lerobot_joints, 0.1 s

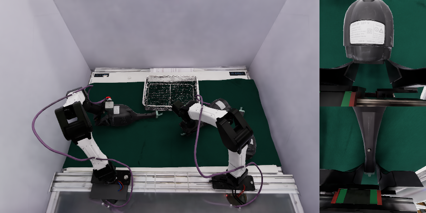R joints 42 111 74 -57 15 97, 259 -91 18, 12 -24 -96, -82 -58 4, 40. L joints 26 111 79 -71 38 110, 321 376 59, 11 -63 -77, -98 -18 0, 86. Camera -172 13 964, 54 6 -84, 5 -100 -4
{"right_j1.pos": 41.8, "right_j2.pos": 110.9, "right_j3.pos": 74.2, "right_j4.pos": -57.1, "right_j5.pos": 15.3, "right_j6.pos": 96.7, "right_grip.pos": 46, "left_j1.pos": 26.2, "left_j2.pos": 111.4, "left_j3.pos": 79.5, "left_j4.pos": -70.9, "left_j5.pos": 37.6, "left_j6.pos": 110.0, "left_grip.pos": 100}

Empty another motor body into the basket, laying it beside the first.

{"right_j1.pos": 47.1, "right_j2.pos": 114.7, "right_j3.pos": 82.9, "right_j4.pos": -62.9, "right_j5.pos": 11.8, "right_j6.pos": 107.4, "right_grip.pos": 0, "left_j1.pos": 26.2, "left_j2.pos": 111.4, "left_j3.pos": 79.5, "left_j4.pos": -70.9, "left_j5.pos": 37.6, "left_j6.pos": 110.0, "left_grip.pos": 100}
